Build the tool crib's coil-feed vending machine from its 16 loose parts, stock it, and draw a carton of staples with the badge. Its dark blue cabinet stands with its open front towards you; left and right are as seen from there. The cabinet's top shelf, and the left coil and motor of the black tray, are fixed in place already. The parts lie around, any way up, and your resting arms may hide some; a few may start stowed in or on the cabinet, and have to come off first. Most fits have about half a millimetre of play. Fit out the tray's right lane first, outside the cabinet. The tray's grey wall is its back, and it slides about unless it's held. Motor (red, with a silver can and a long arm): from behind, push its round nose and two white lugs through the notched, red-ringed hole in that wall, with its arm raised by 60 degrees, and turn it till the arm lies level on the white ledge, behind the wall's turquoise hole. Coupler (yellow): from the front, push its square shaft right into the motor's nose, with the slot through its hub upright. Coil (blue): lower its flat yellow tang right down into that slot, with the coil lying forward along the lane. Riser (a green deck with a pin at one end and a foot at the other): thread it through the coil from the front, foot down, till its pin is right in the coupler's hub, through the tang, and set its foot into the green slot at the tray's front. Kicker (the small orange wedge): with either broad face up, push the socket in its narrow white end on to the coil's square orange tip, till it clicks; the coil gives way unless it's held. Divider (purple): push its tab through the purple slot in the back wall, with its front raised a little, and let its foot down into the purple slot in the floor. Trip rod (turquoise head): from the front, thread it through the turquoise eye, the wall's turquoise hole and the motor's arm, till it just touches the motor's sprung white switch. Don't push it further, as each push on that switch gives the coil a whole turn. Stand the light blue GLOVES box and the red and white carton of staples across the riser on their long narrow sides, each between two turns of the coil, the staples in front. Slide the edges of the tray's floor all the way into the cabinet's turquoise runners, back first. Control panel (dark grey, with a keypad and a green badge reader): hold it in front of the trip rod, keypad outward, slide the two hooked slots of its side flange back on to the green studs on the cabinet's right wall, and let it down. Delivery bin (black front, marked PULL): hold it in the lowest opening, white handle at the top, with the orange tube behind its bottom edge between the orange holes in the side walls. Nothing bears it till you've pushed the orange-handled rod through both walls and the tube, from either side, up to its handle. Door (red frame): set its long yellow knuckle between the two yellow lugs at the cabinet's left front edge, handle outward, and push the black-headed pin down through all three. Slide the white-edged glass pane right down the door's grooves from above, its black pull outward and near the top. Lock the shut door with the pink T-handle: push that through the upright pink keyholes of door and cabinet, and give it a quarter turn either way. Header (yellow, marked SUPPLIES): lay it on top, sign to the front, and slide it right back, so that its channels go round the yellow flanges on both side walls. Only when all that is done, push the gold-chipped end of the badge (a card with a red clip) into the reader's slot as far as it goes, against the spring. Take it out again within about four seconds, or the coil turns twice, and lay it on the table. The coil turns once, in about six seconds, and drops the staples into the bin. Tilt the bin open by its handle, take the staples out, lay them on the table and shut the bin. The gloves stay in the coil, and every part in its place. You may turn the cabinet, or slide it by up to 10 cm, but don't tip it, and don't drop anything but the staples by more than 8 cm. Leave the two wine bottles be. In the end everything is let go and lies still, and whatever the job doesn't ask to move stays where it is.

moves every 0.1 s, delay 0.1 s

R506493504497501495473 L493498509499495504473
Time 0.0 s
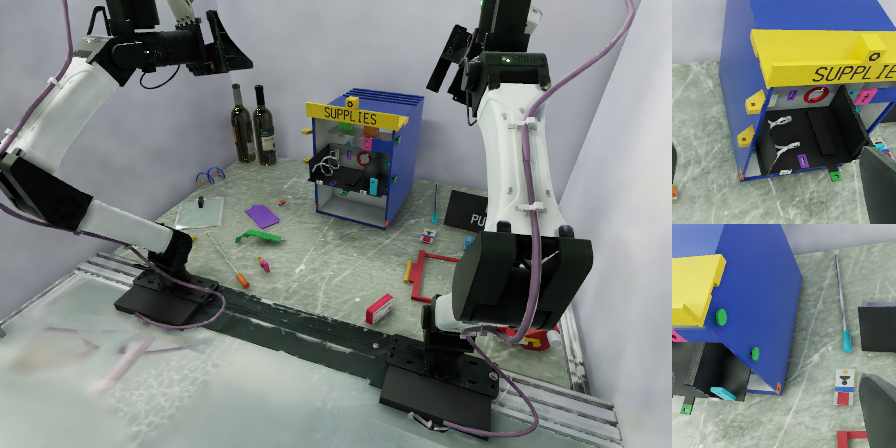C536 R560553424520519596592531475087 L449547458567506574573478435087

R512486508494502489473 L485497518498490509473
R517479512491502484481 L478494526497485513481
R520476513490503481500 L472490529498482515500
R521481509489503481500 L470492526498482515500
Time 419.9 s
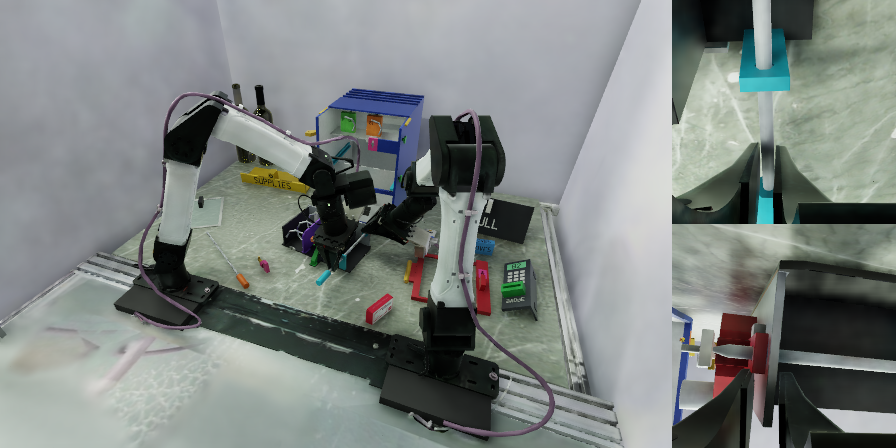C536 R521652449450582527463508407009 L501653416517597515584494446006

R504506498497501497500
R504506498497501497500
R504506498497501497500
R504506498497501497500
R504506498497501497500
R502504498498501498510 L500500500499500500514
R501502499499500499510 L500500500500500500514
R501502499499500499508 L500500500500500500512
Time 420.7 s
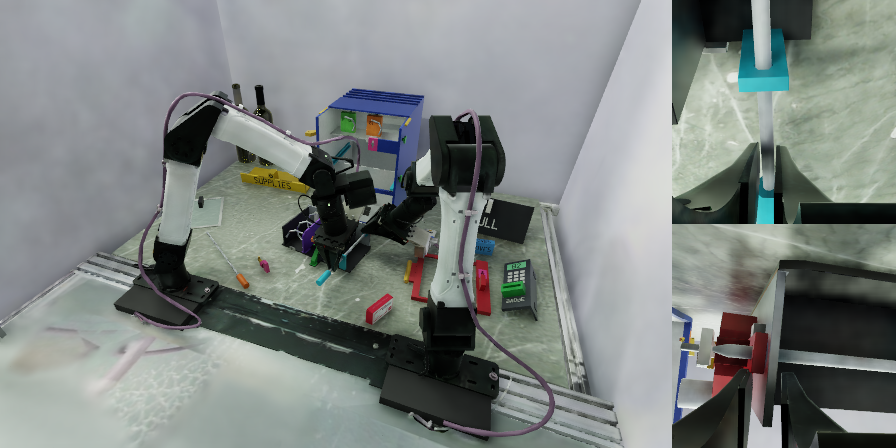C536 R521652449450582527463508407014 L501653415518597515583493445012

R502502499 L496501501
R502501499 L494501501
R502501500 L494501500
R502501500 L494501500
R502501499 L494501500
R502501499 L494501500
R502501500 L495501500
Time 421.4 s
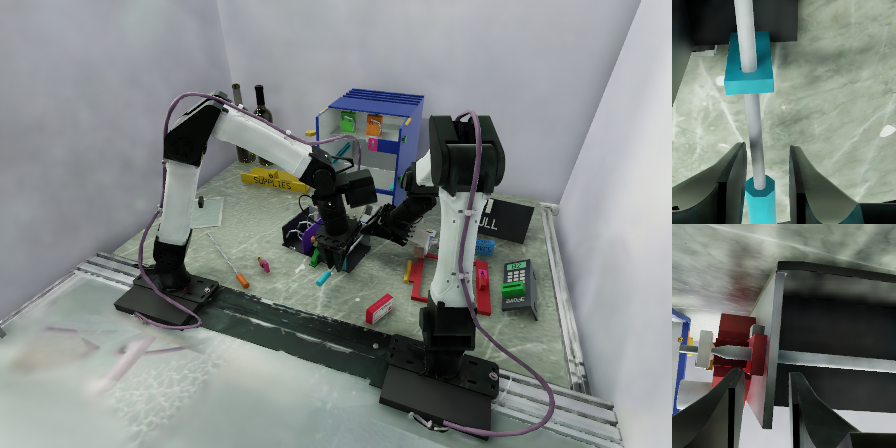C536 R521652449450582526464508407018 L502653415519597514583492445019

R502501499 L496501501
R502501500 L498501501
R502501500
R502501501
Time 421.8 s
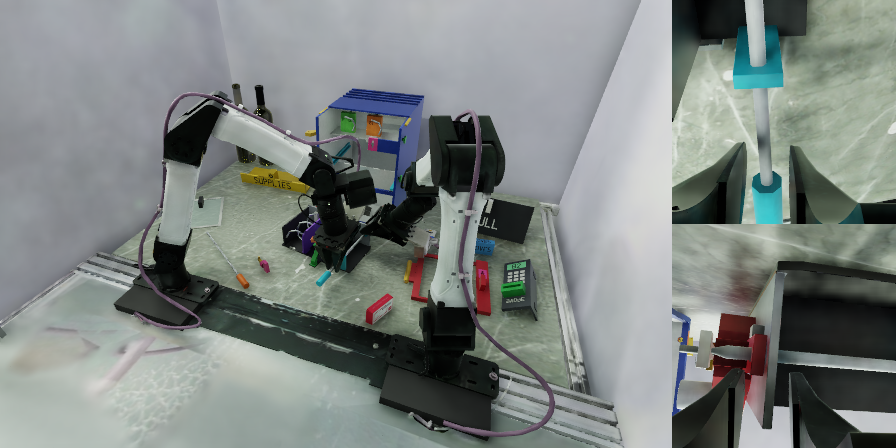C536 R521652449450582526464508407018 L501653415518597514583493445019

R502501501
R503491494 L498490499
R504481487501501500500 L496479498
R508472489 L495469496
R511463491 L496460495
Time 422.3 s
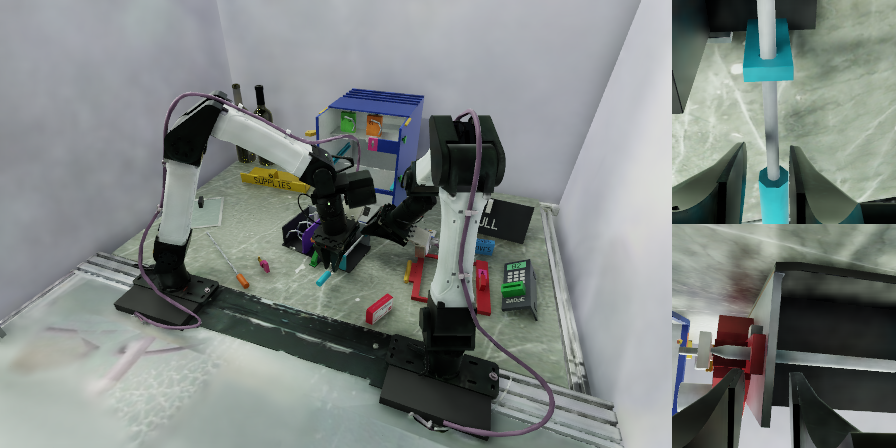C536 R522652448452584525464507407018 L500652415516598514583495445019

R508461486502500503500 L498465495
R507459481505499504500 L498474496
R505461482509494503500 L498485497
R504467483512489501500 L498491497
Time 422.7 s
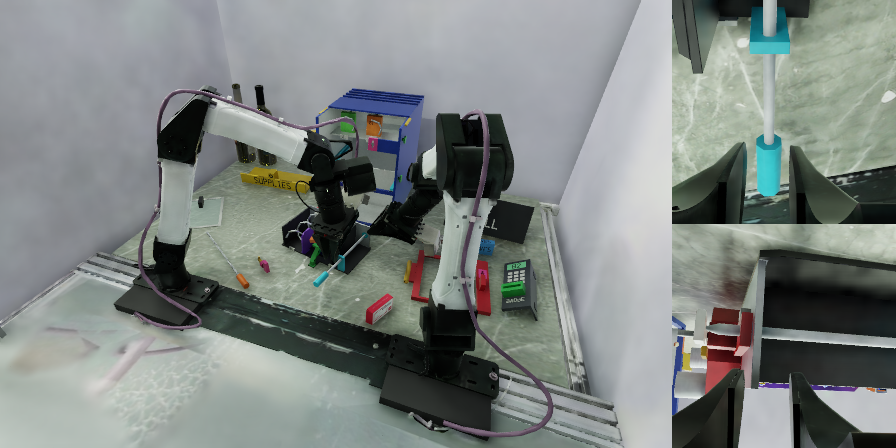C536 R526647442455586522463505407018 L499645415516598514584494446019

R505478490513483499500 L500491497
R506485494515479497500 L501491497
R508486499517477495500 L502491497
R510485504519475494500 L502492497
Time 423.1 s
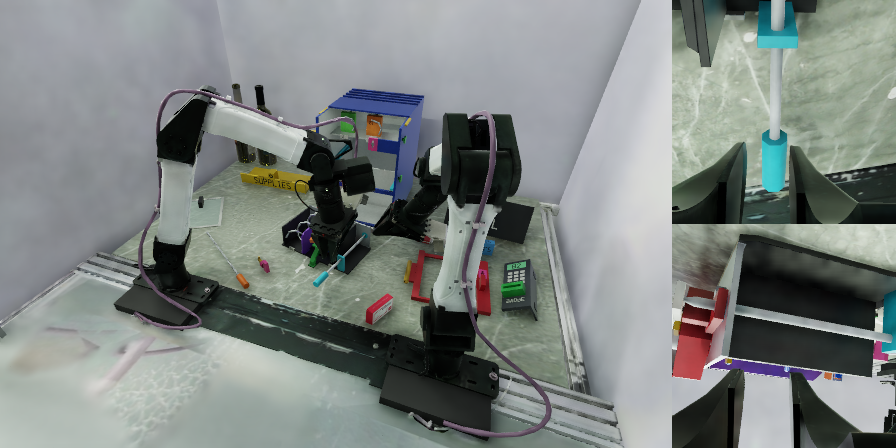C536 R529645437456587521477512403018 L499644415515598514584495446019

R511484507520474494531 L502495497
R512485508520473494531 L502498498
R513487507519473494522 L501500500
R514488507519473494500
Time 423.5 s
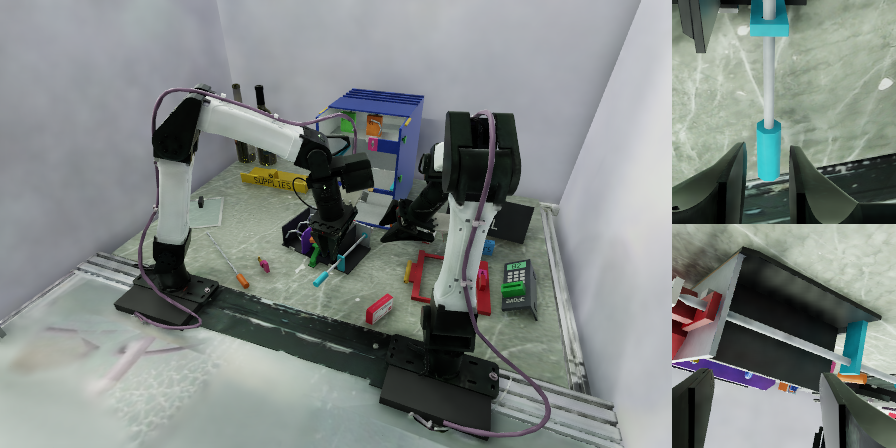C536 R533645436459589520502523403049 L499642414518597515584493446019

R515488507519473494500
R515488507519473494500
R516488507519472494500
R517488508518472494500
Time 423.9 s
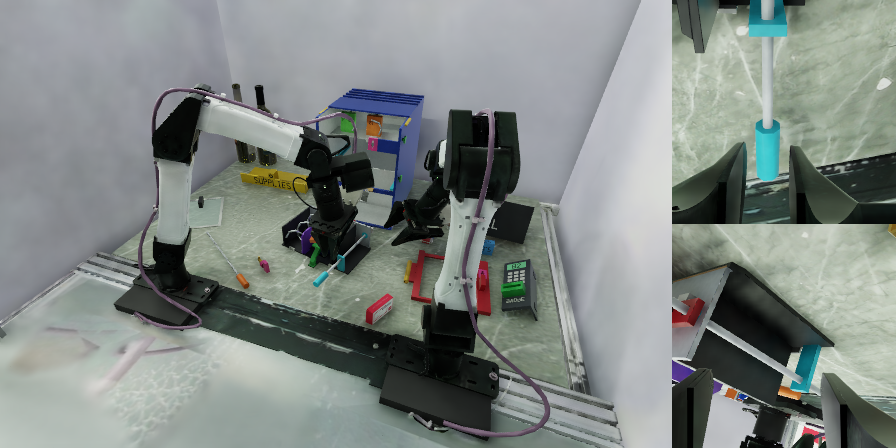C536 R537646436462590519528531409049 L499642414518597515584493446019

R518489508518472494500
R519489508518472494500
R518490508517473495500
R516489508516475495500
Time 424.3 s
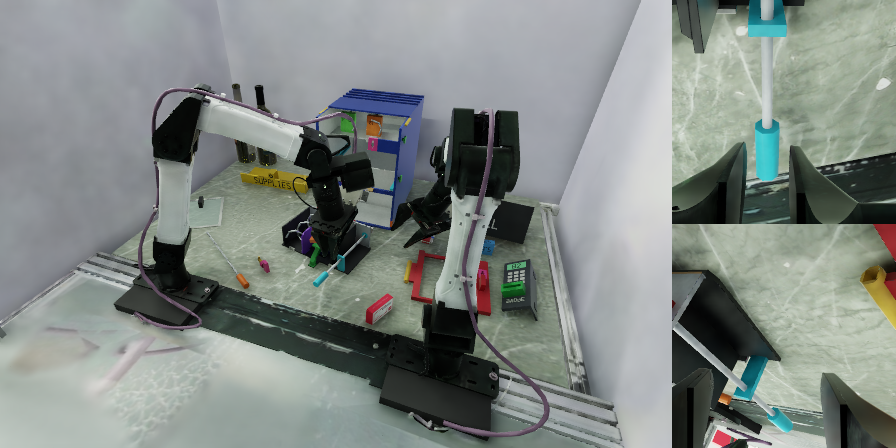C536 R543647435464592517553535422049 L499642414518597515584493446019

R514489509515479497500
R508488510513485499500
R507488511512488500500
R507488512512489500500
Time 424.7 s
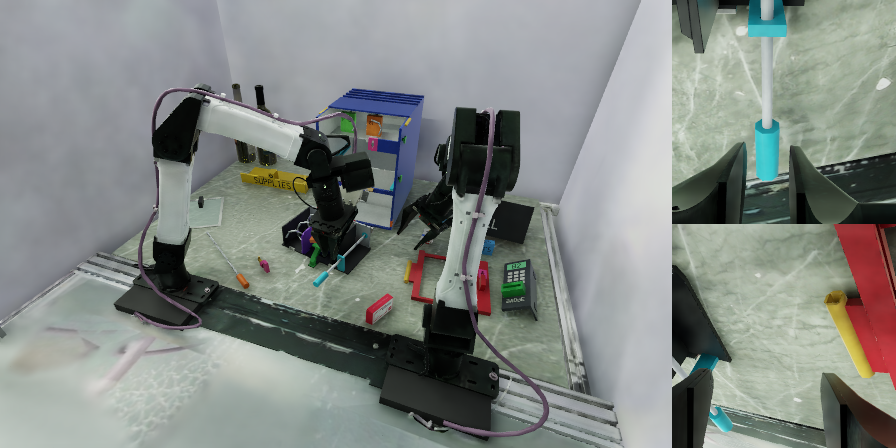C536 R547647434466593515568535436049 L499642414518597515584493446019

R508488513512488500500
R510487513512488500500
R509487514512489500500
R505487513511493501500
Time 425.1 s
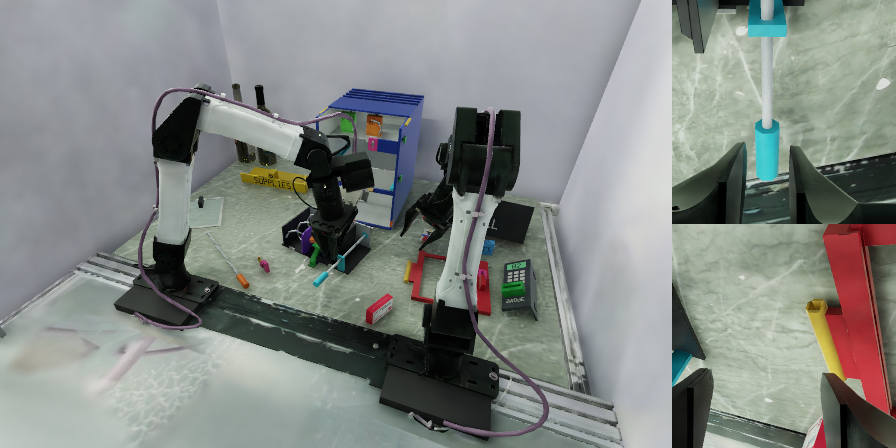C536 R550648434467593514576535445049 L499642414518597515584493446019

R502487513510496502500
R500487514509498503500
R499487514509499504500
R499486514509500504500
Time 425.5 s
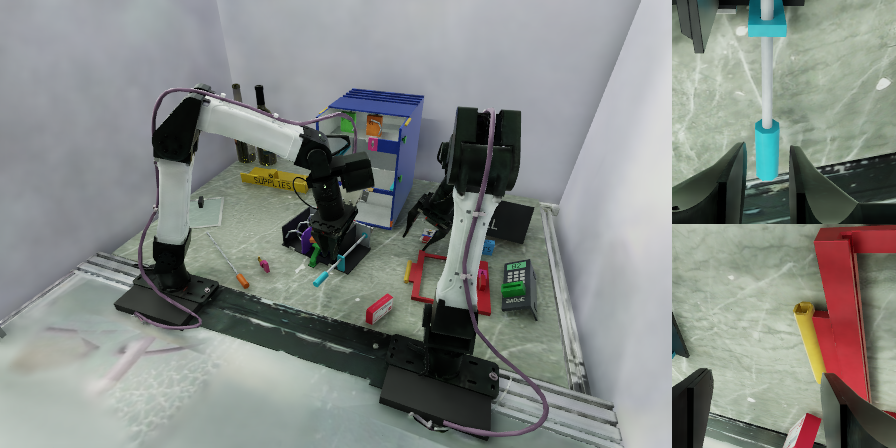C536 R551648433468594514579534450049 L499642414518597515584493446019

R499487514509500504500
R498489512508500504500
R497490510507500503500
R497492507505500501500
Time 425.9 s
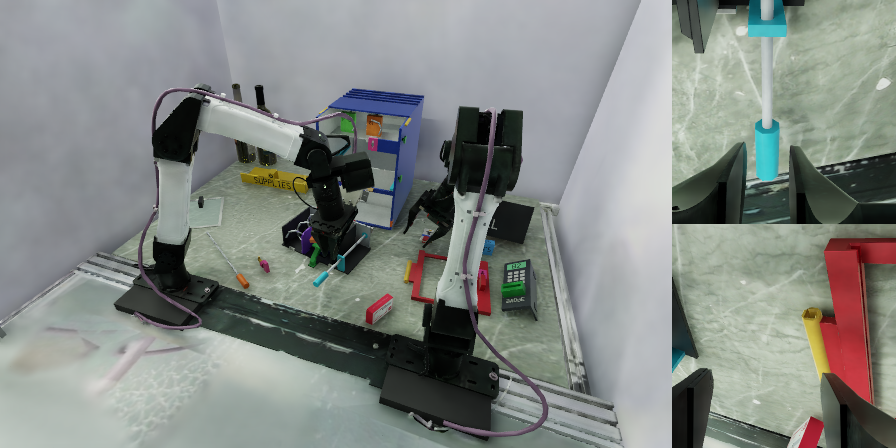C536 R551646436466592517578538451049 L499642414518597515584493446019

R498494504503500500500
R499495502
R500497501
hold
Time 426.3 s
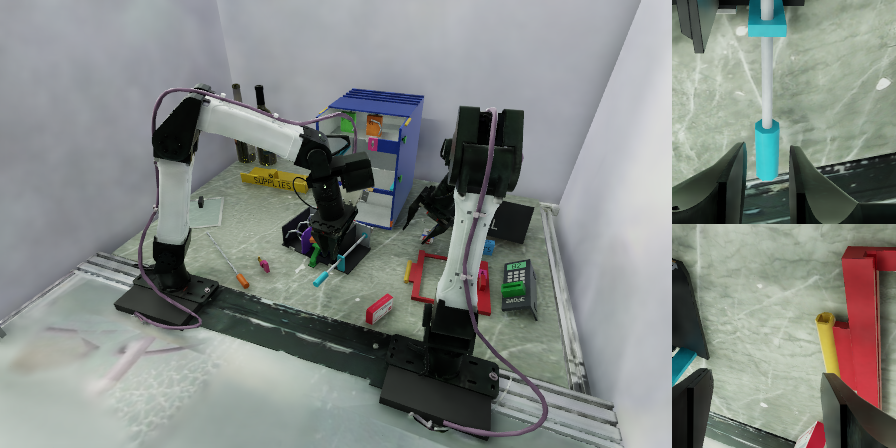C536 R551645437465591521578541453049 L499642414518597515584493446019

hold
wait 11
R507502498502493497500
R514503498504485495500
R521504498506478492500
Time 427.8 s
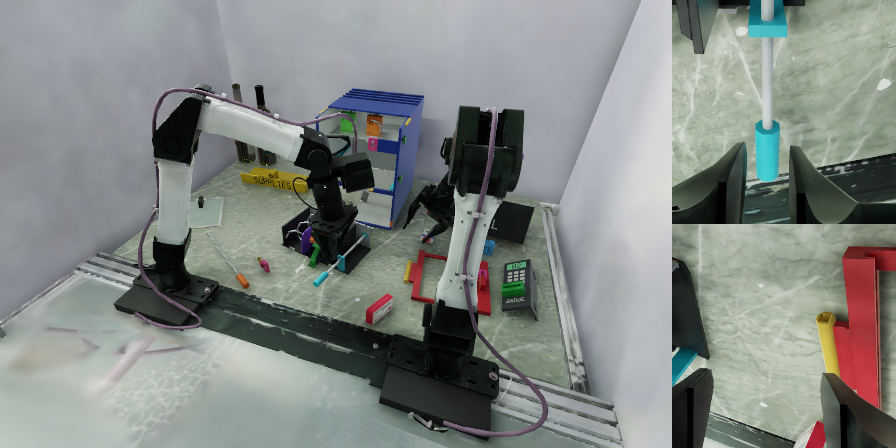C536 R551644437465591521579541454049 L499642414518597515584493446019

R525506498507474491500
R527510496506472491500
R527513494504471491500
R527513494504470491500
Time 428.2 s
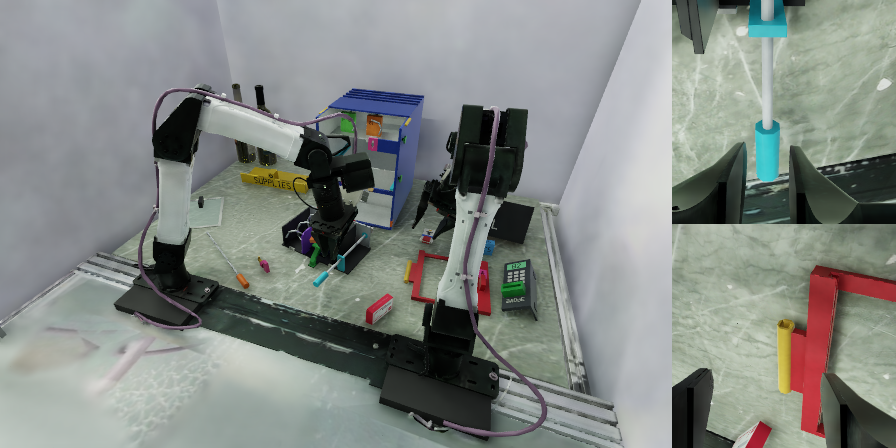C536 R557643438468592522590537475049 L499642414518597515584493446019

R527512495504469491500
R527511496504468491500
R527512496504468491500
R527512496503468492500
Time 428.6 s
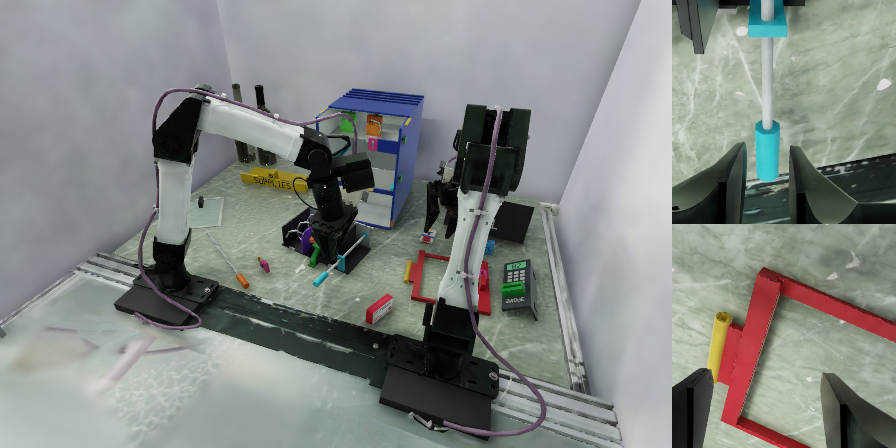C536 R565644438471594520596529502049 L499642414518597515584493446019

R527512495503468492500
R528511497503468492500
R527511497502468493500
R527510497502468493500
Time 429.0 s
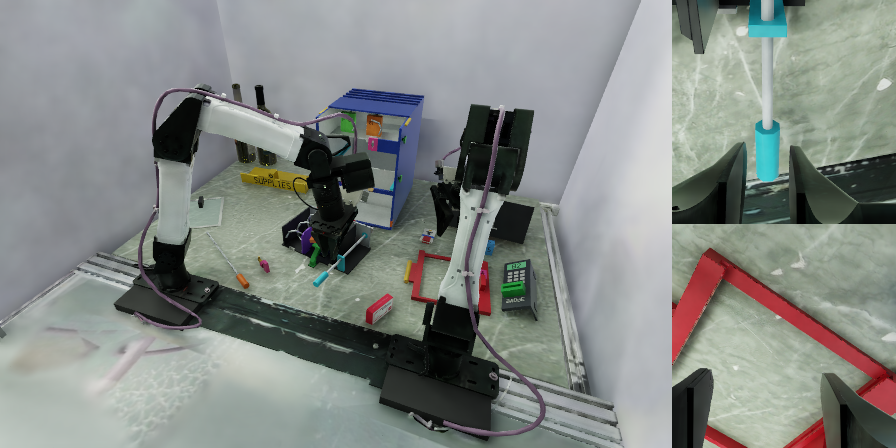C536 R572644438474595517593520529049 L499642414518597515584493446019

R526510497502468493500
R525510496501468494500
R525510497501468494500
R524510498501468495500
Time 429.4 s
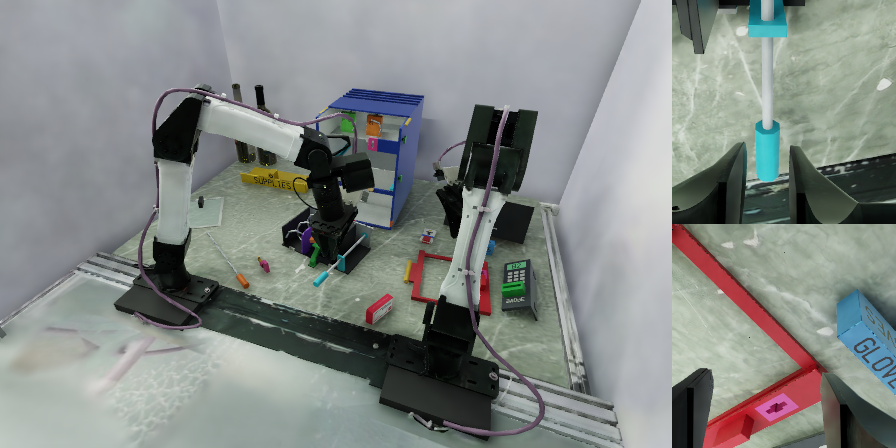C536 R580644439477596515583512554049 L499642414518597515584493446019

R524511498501468495500
R523510498500467495500
R522510498500468496500
R515510497499475497500
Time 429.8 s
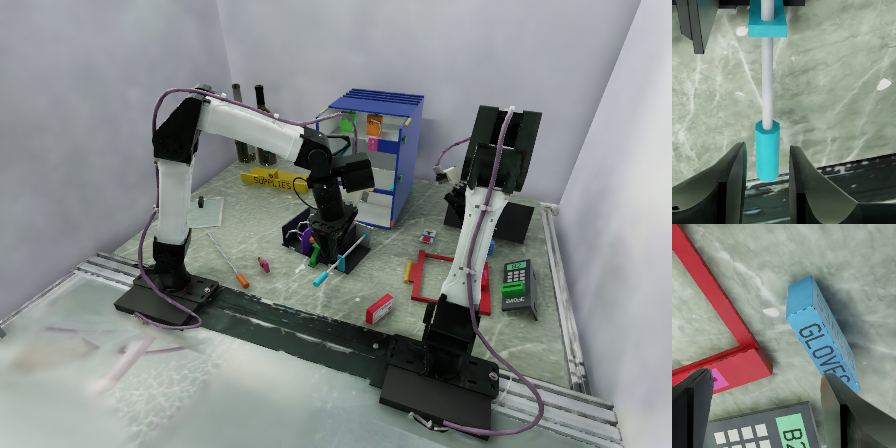C536 R587644440479597513566504575049 L499642414518597515584493446019

R513510496498477498500
R511510496498478499500
R511510497498479499500
R508511496498484500500
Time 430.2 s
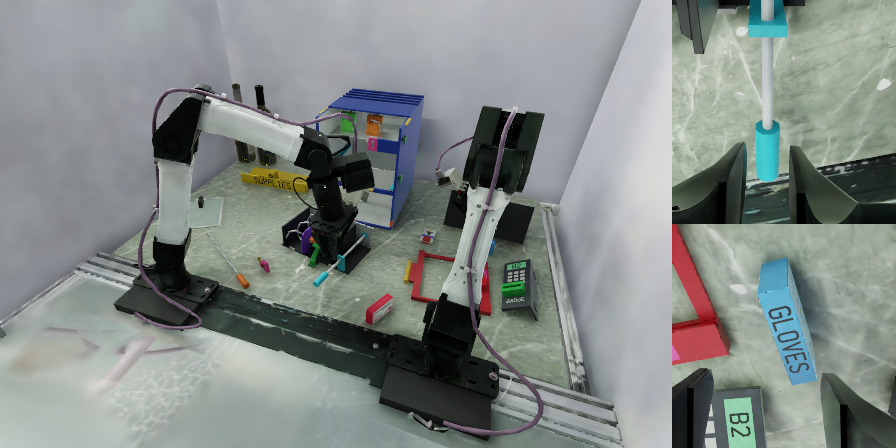C536 R592644441481598511549500587049 L499642414518597515584493446019

R507511495497485500500
R507511496497485500500
R509511496497484500500
R509511496497484500500
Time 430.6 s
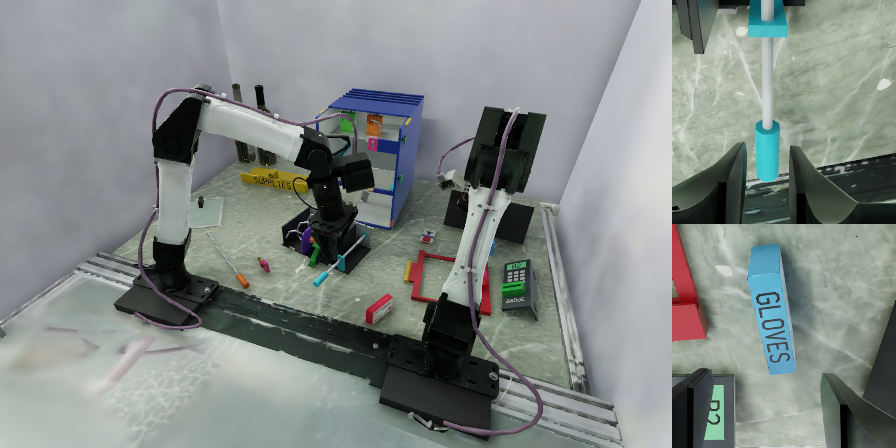C536 R594644441482598510537498593049 L499642414518597515584493446019

R506511494497488501500
R503511494497491501500
R500511494496494502500
R499511494496496502500
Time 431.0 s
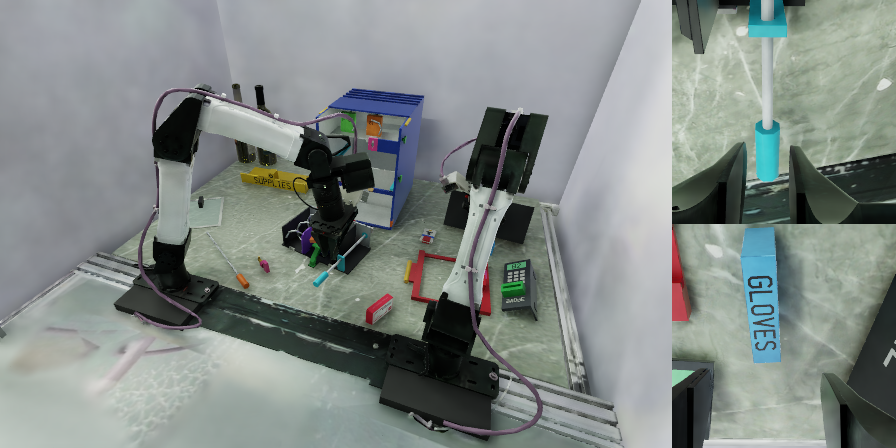C536 R596644441482598509527496596049 L499642414518597515584493446019

R499511494496497502500
R499511494496498502500
R499510494496499502500
R499508495497499502500
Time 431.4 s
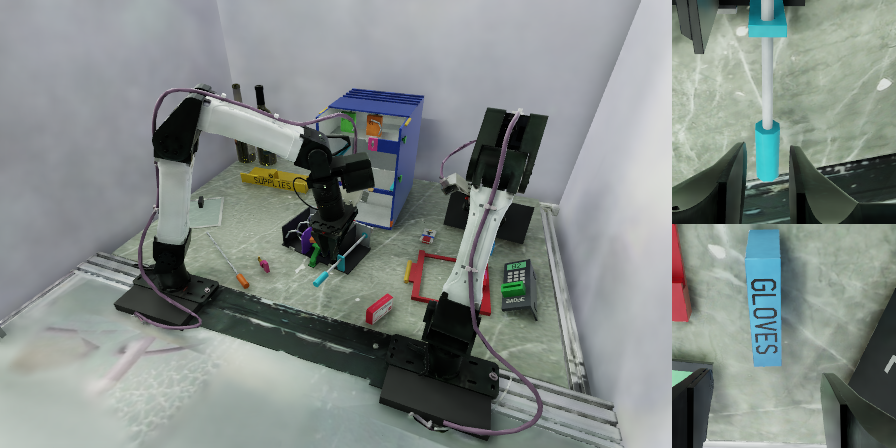C536 R596645441482598507525498597049 L499642414518597515584493446019

R499504496
R499501498
hold
hold
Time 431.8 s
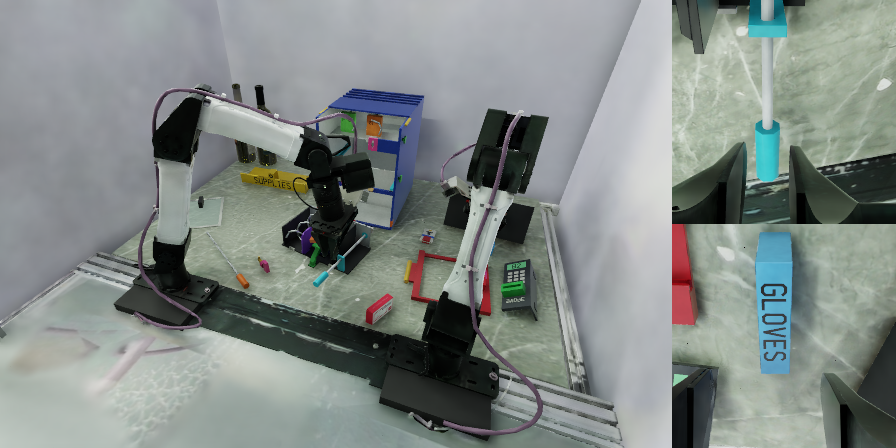C536 R596647440480598505524500597049 L499642414518597515584493446019

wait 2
R499510502500501502500
R498517503501501504500
R498522505501501505500
R498519505502501504500
R496517506502500503500
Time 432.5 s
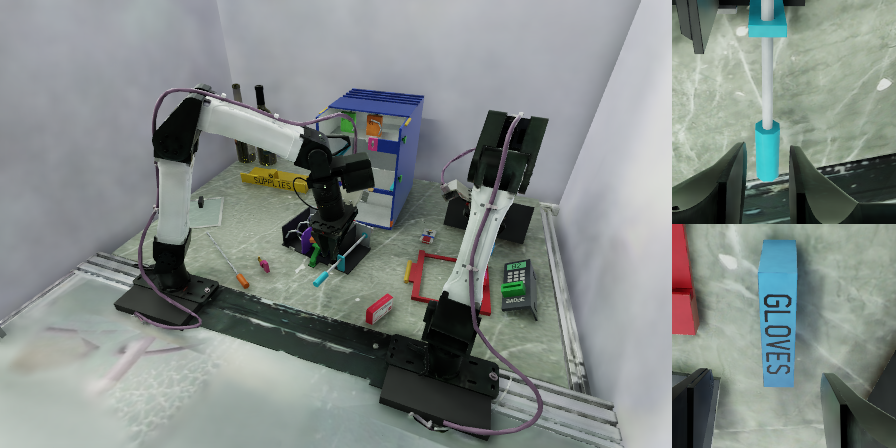C536 R597650440479598504525502597049 L499642414518597515584493446019

R495514506503500502500
R494514506503500502500
R494512505503500502500
R494512506502500502500
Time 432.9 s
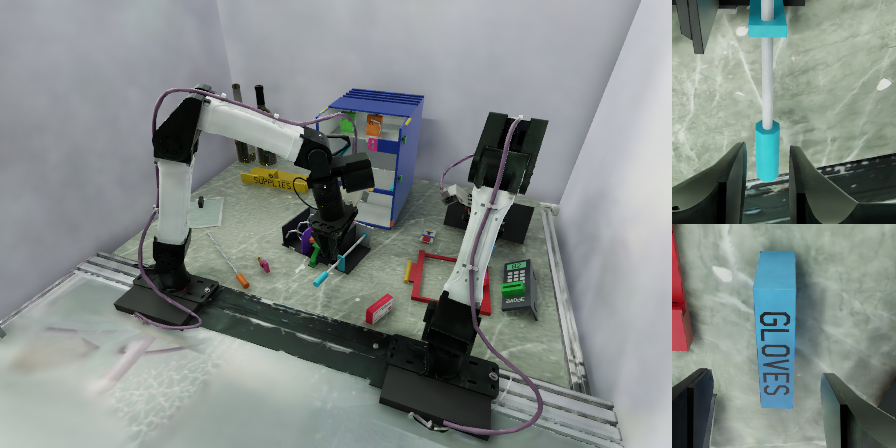C536 R596654440478598504525502597049 L499642414518597515584493446019

R494512506502500502500
R493513506502500502500
R493514505502500502500
R493511505502500502500
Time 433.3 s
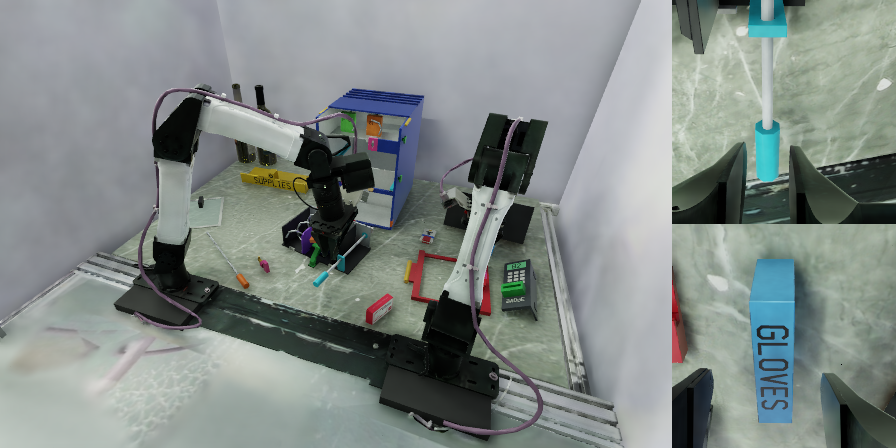C536 R597656440478598504525502597049 L499642414518597515584493446019

R494508506502500502500
R494506506502500502500
R493505505502500502500
R493505505502500502500
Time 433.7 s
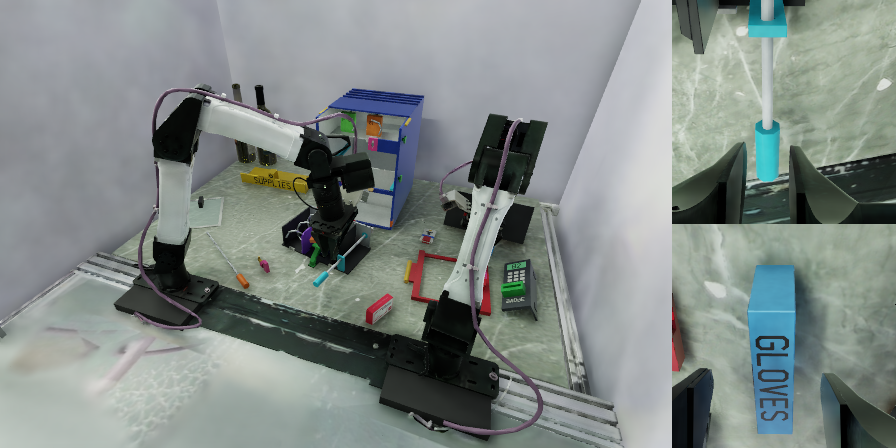C536 R597657440478598504525501597049 L499642414518597515584493446019

R493504505502500502500
R493504504
R495502504
R496502502
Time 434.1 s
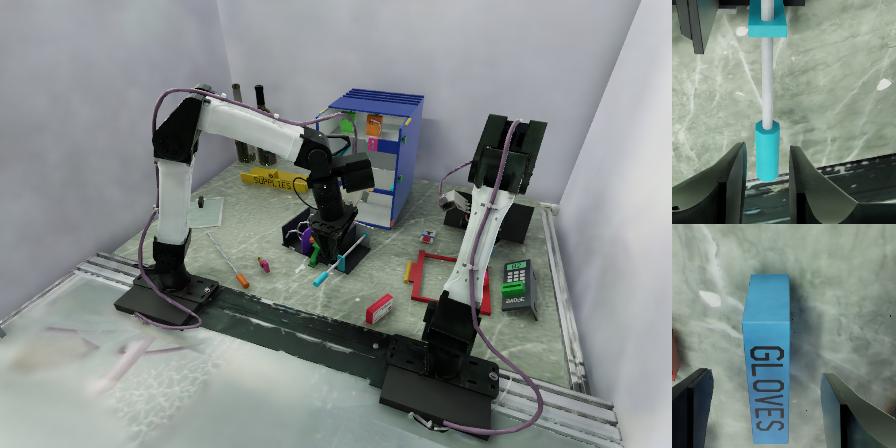C536 R596658441477597506525500597049 L499642414518597515584493446019

R498501501
hold
hold
hold
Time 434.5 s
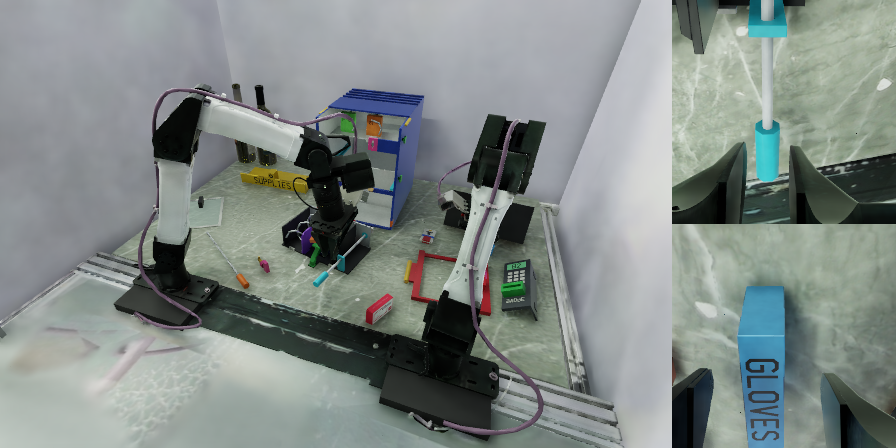C536 R595658441477597506525500597049 L499642414518597515584493446019

R500500499499501500460
R500500499499501500460
R500500499500500500463
R500499499500500500485
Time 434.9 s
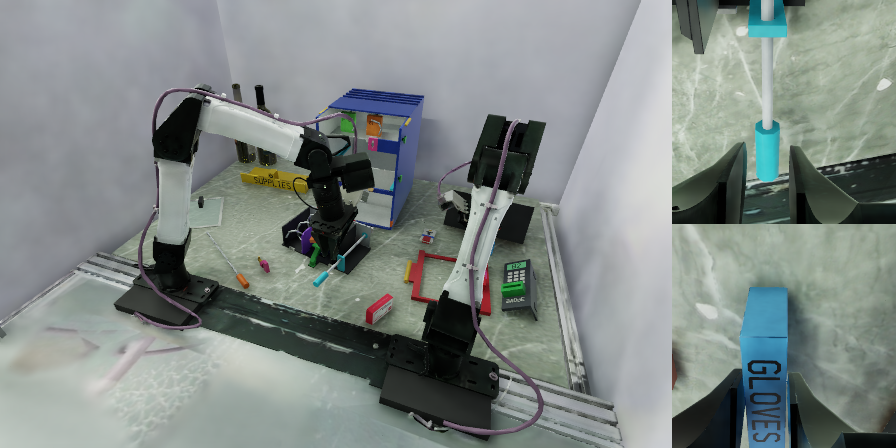C536 R595659441477597506525500597017 L499642414518597515584493446019

R500499499500500500485
R500499499500500500485
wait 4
R500491499 L489494507501499499500
R500482499 L478487515503498498500
R499474499 L467481521505497497500
R489466493 L460473527506496496500
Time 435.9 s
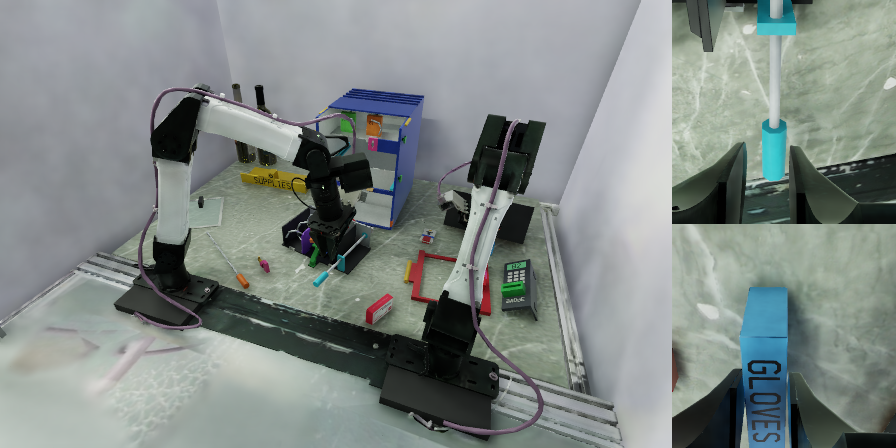C536 R594658441476597505525501597017 L497642415517597515584493446019

R482459490502501499490 L460470529508496495500
R474455486503501498490 L459473528508497497500
R466456484503502499490 L456479526507497499500
R462462484502503499490 L454482525507497501500
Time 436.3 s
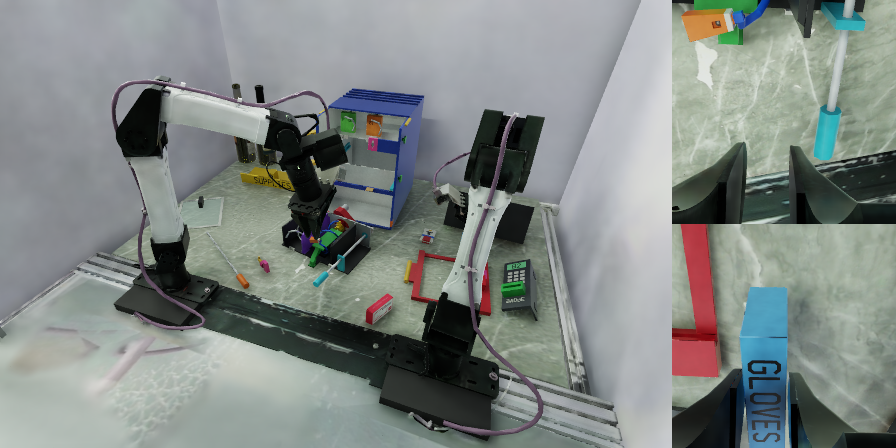C536 R589650437476597505525502597017 L488633423524595522586489450019

R461468485501504500490 L453483525507497501500
R470476488500504500490 L462488518505498502500
R470477490501504500490 L462488518505499502500
R468477491501505500490 L461489518505499503500
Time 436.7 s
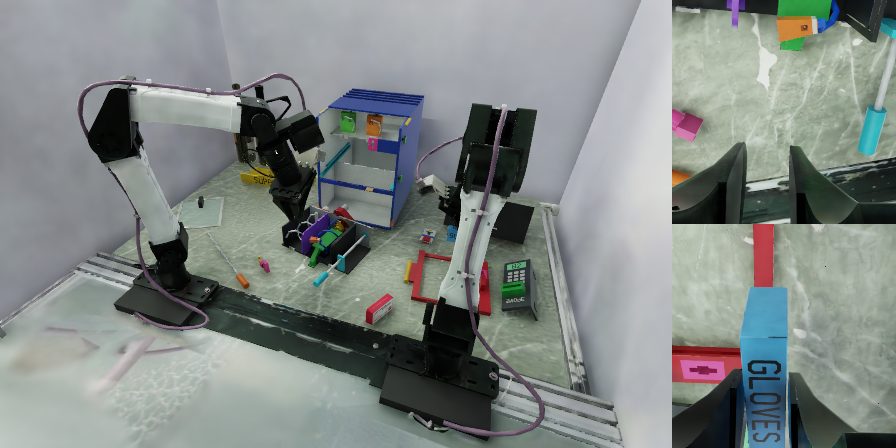C536 R578643433476597505526502597017 L478626430527592528587489452019

R461475490501505500490 L456487521506498502500
R468476494502504499490 L462489517505498502500
R468477495502505499490 L462488516505499502500
R467479495501506500490 L461489517505499503500
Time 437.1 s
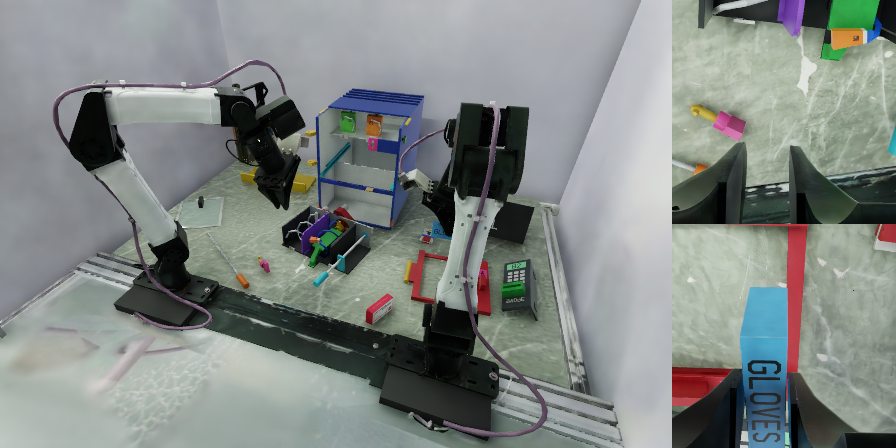C536 R567638431477597505527502596017 L470621436528590533588489455019

R461480494501506500490 L457489519505498503500
R469482495501505500490 L464492514503499502500
R473483496502506499490 L464491512503500502500
R475484498502506499490 L463491513503500502500
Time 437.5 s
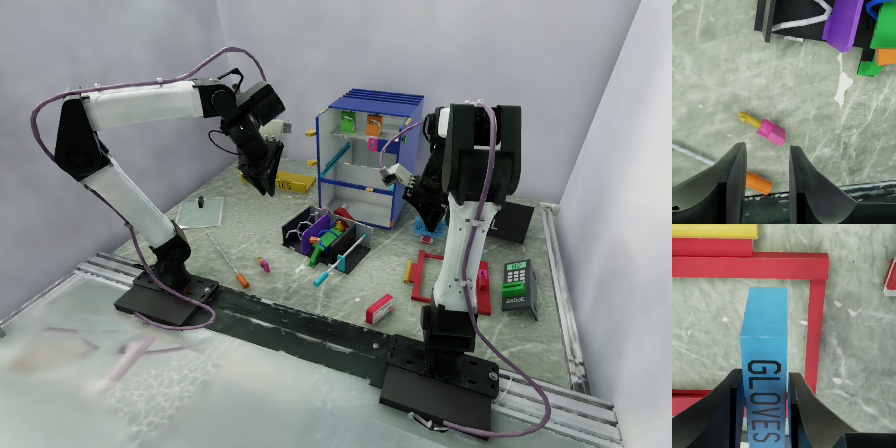C536 R555634430476597505529502596017 L461615443528588539590490458019

R471484499502506499490 L460488516503500501500
R464483501502505499490 L469491509
R462481503503506499490 L482496501500503501500
R460480508504507498490 L494501494499505501500
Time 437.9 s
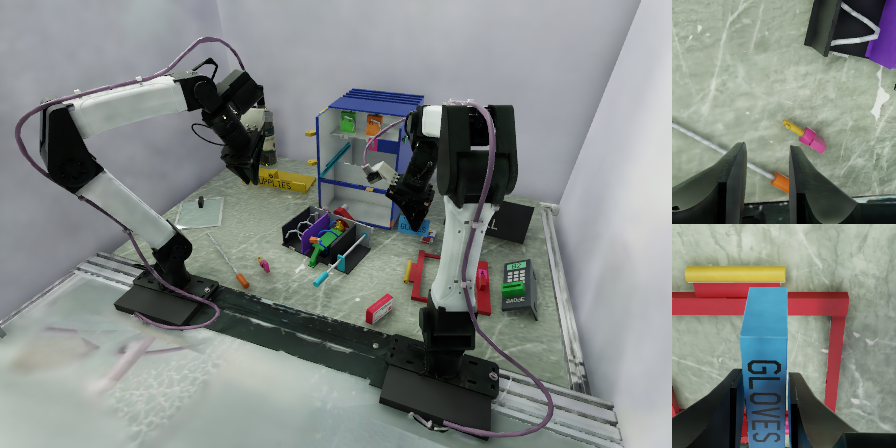C536 R544633428476597503532505595017 L451611449526586544592492461019

R459479512505508498490 L497503494498504501500
R474480514506507498490 L498502495499503501500
R475485516505508498490 L498502495
R473490519504508498490 L498502496
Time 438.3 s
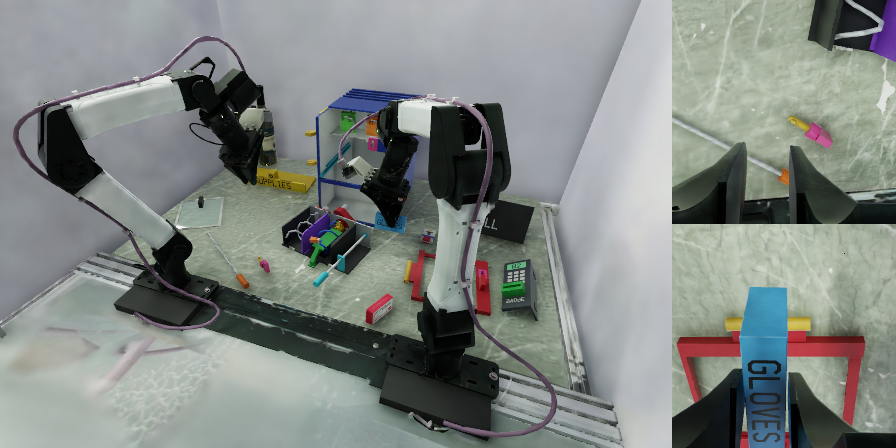C536 R531630428476597504534505594017 L450611448527586543591492459019

R468491521504507497490 L498502497
R461493523504506498490 L498502498
R462494526504507498490 L499502498
R462495530505508498490 L499502499
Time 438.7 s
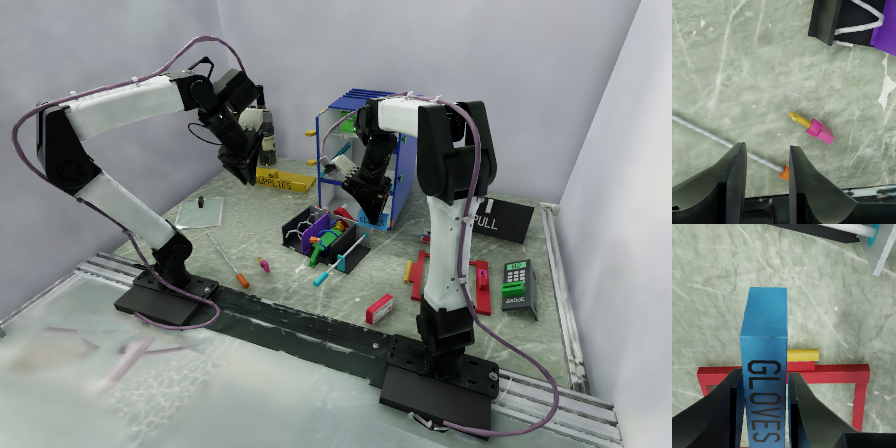C536 R520629431477597503537506593017 L450611447528586543590492458019

R472495526505507498490
R472497527505506498490
R472499531506506499490
R468500537506506499490
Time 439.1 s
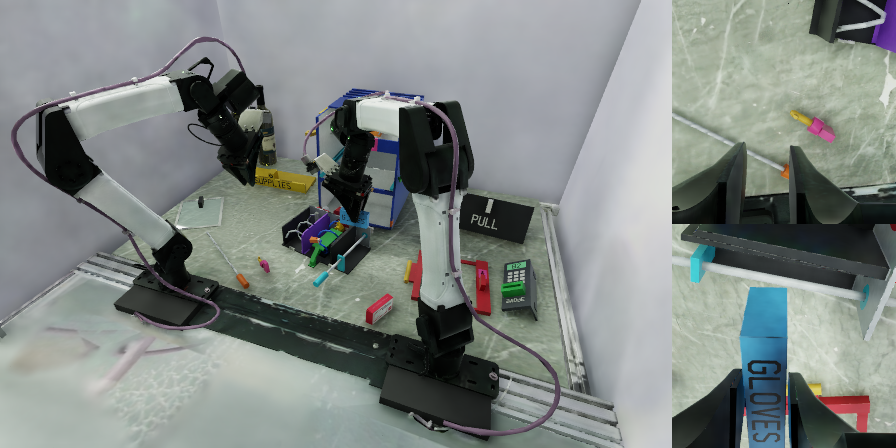C536 R510631436478597503541506591017 L450612447527586542590492458019

R474501530506505499490
R480502529505505499490
R487502528506504499490
R488501531507504499490
